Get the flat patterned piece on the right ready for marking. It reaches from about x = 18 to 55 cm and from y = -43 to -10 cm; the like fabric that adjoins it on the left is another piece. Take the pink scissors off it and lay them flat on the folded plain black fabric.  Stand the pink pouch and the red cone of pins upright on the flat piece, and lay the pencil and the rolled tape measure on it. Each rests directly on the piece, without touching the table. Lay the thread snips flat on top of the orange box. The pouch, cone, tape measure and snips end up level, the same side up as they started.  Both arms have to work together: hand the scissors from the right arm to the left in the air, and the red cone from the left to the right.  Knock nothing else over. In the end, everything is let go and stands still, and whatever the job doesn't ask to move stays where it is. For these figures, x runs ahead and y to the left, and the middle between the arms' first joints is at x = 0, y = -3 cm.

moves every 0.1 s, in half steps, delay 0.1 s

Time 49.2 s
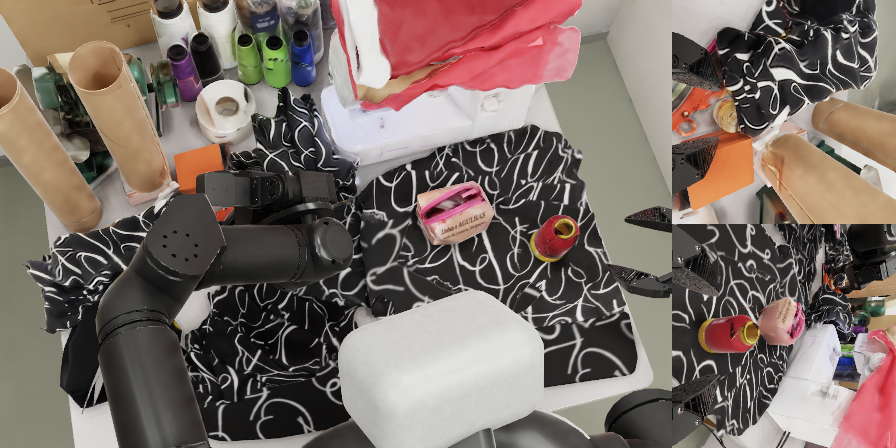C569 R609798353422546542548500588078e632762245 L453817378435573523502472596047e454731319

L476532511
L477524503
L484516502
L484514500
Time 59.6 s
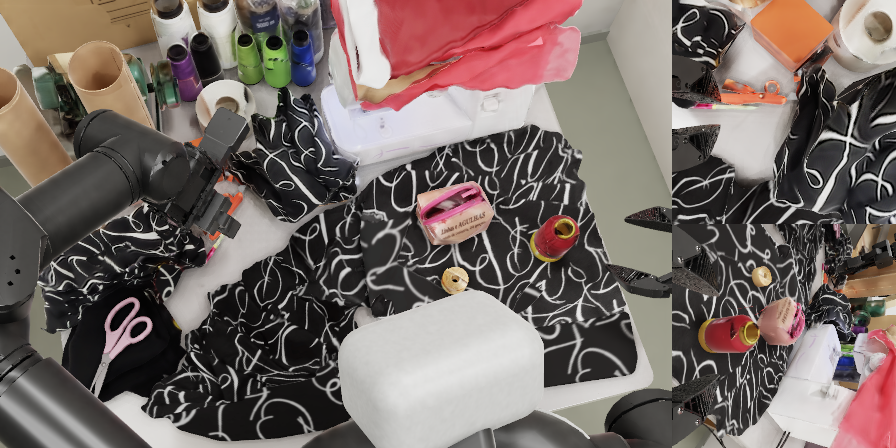C569 R609798353422546542548500588078e632762245 L460811369510598514585499448020e421699306

L493502505
L502498502
L501498504
L501498504
L501498504
L501498504
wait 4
L502518502
L505534507
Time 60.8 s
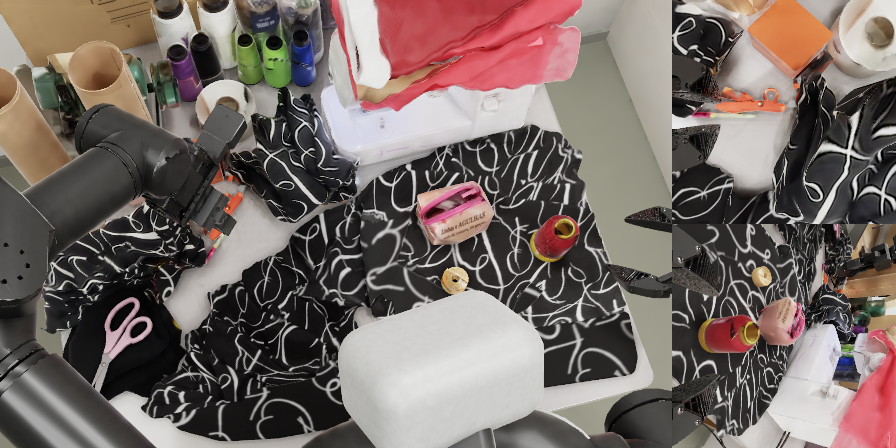C569 R609798353422546542548500588078e632762245 L459812370510598515585499448020e422700308

L508554503
L507564505
L504556501
L502540498e505532505
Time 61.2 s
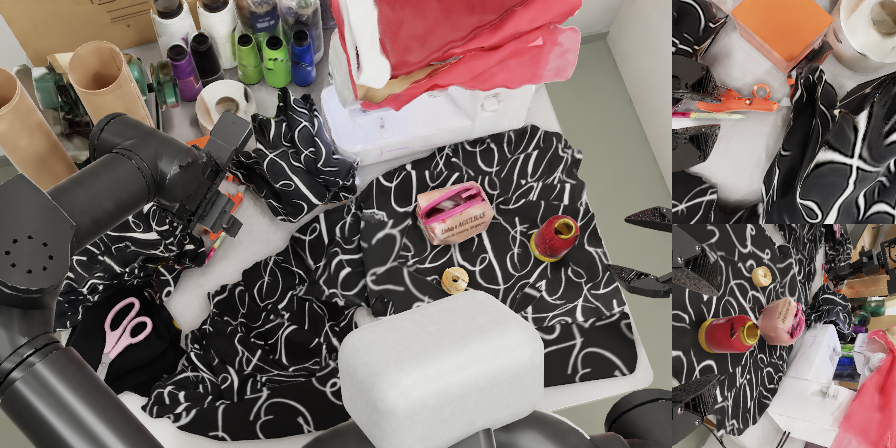C569 R609798353422546542548500588078e632762245 L460821372510598515585499447020e425704310

L502528502e502526502
L502530498
L500500500500500500500
L500500500
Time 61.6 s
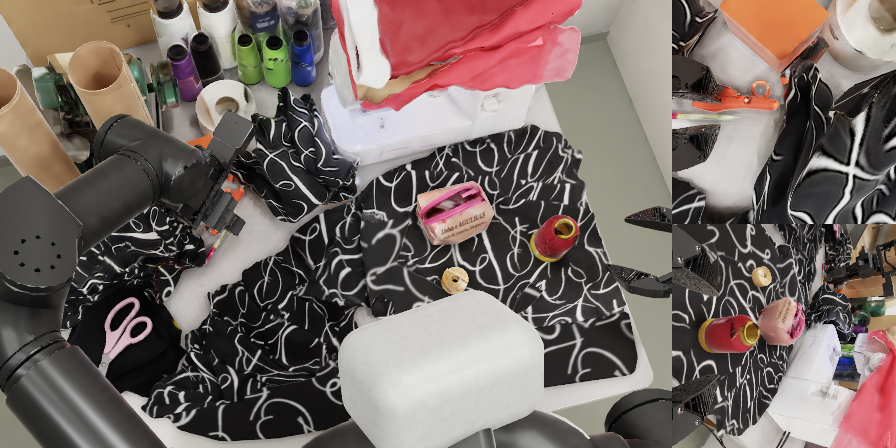C569 R609798353422546542548500588078e632762245 L461823374510598516585500448020e426707311

L500506500
hold
hold
hold
